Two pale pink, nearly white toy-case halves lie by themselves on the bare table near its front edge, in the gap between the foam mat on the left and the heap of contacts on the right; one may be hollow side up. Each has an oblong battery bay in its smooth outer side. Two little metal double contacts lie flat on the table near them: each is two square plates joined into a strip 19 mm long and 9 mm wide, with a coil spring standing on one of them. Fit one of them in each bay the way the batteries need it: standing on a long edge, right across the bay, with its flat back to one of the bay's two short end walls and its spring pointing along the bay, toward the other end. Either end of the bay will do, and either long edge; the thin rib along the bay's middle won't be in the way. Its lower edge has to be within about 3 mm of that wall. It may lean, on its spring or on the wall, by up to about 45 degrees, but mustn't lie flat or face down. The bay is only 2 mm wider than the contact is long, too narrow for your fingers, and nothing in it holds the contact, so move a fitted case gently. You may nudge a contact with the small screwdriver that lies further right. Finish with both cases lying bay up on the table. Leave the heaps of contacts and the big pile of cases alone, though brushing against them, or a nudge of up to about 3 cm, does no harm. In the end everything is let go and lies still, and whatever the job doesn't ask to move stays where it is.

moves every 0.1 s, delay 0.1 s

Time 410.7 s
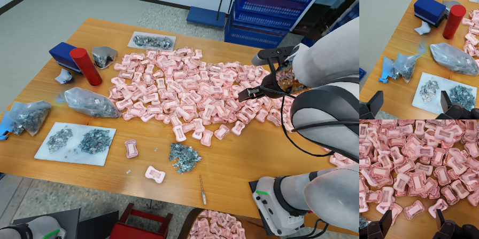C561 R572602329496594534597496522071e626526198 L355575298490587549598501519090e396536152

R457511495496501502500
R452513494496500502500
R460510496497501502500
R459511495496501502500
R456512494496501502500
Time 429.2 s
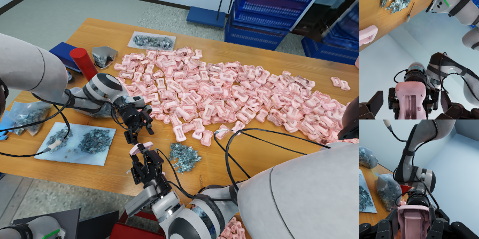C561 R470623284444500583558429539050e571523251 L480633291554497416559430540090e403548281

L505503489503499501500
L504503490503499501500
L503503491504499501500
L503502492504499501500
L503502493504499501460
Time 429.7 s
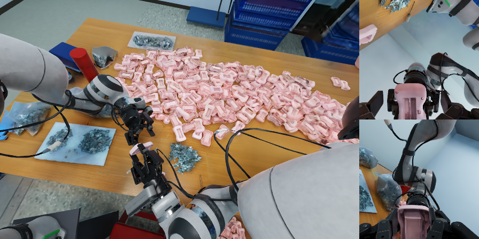C561 R470623284444500583558429539050e571523251 L480634290554497416559430541090e404547280

L503502493503499501460
L503503493503499501460
L502502493503499500460
L500501495502500500460
L501499497502500499460
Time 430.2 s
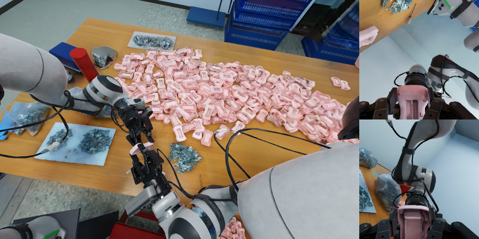C561 R470623284444500583558429539050e571523251 L481634289556499417559430540052e404546279

L501499497502501499460
L501499497501501499460
L501499497
L501499498
L501499498
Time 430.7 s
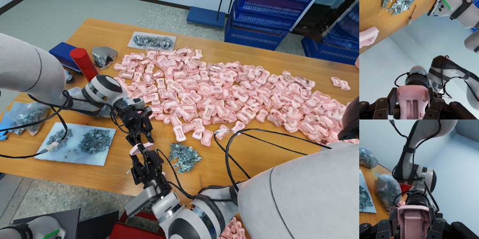C561 R470623284444500583558428539050e571523251 L481634288556501417559430539052e404545279

L501499498
L501499498
L501499498
L501499498
L501499498
L501499498
L501499498
L501499498
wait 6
R500501501499500500530
R500501501499500500530
R500501501499500500530
R500501502499500501523
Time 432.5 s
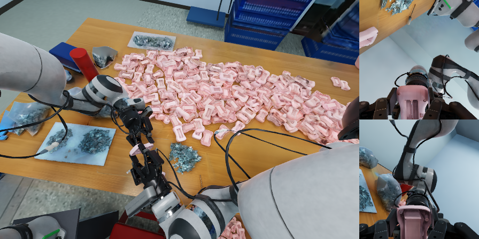C561 R470623284444501583558428539069e571523251 L482634287555501416559428538052e405545278

R500500501500500501511 L497500503
L495500507
L494500508
L495500507
L496500505
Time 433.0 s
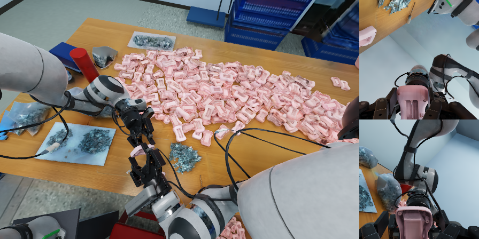C561 R470623285444501583558429539080e571523251 L482634287555501416559428538052e405545278

L498500502
hold
L501501499
R504499494 L502501499
R508499488 L502502499
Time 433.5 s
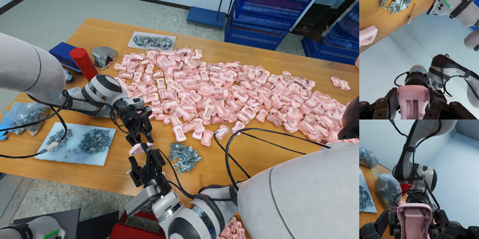C561 R470623285444501583558429540080e571523251 L481634288556500417559429539052e404545278

R516499476500500500491 L502502499
R525500466500501500491 L501502499
R526500470501501500491 L501502500
R523486483496507503500 L495494505506499505490
R520472498491512506500 L489486510512498511490
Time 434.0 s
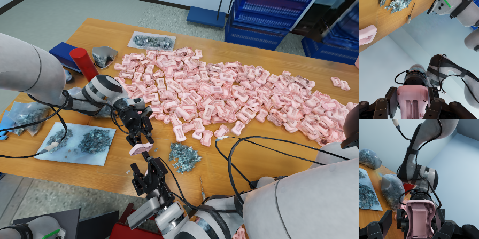C561 R473624276445501583559430540071e573522249 L481634288555500417559430539052e404543277

R527465511488516508500 L484489514517496516490
R533462517486518509500 L478493513521496519490
R530472514488513506500 L479496506518497516490
R535478516487513506500 L479502502517498516490
R543483518487514507500 L479508501518498516490
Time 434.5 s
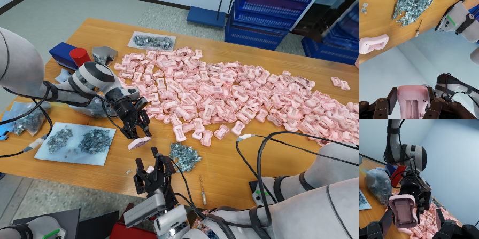C561 R480615280460508591572441537071e580518247 L477631294558522421568434532052e402534271

R540488515489511506500 L482509501515499514490
R543487515489512506500 L481509502516498515490
R548487516487513507500 L480509504517498516490
R542488513489511506500 L482507503515498514490
R544486514489512507500 L481507504516498515490
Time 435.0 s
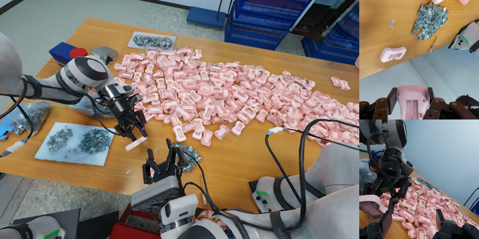C561 R492611287475519595582453532071e590513246 L473636296555544429577441524052e402526262

R548486516487513508500 L479508505518498516490
R541490513489511506500 L481507504515499514490
R544488515488512507500 L481508504516498514490
R548489516487513508500 L479511506517498515490
R541491513489511506500 L481510505515498513490
